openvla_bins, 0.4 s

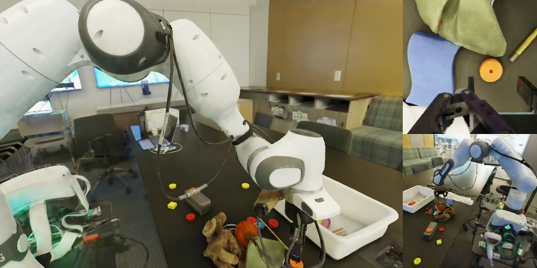R 270 325 556, 8 95 29, 54 -29 79, 54. Camera 552, -6 -95 -30

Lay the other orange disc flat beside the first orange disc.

130 136 129 129 129 128 162
